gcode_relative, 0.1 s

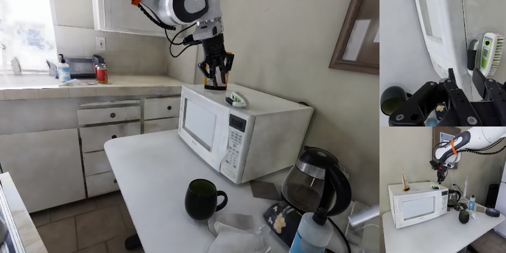R 726 -84 400, 32 -12 -94, 83 -45 33, 33. Camera 69 -517 526, 71 60 -38, 67 -74 9

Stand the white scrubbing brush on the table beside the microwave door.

G91 G1 X6.3 Y-1.9 Z-3.1 A-0.1 B0.4 C-0.2 S32.0
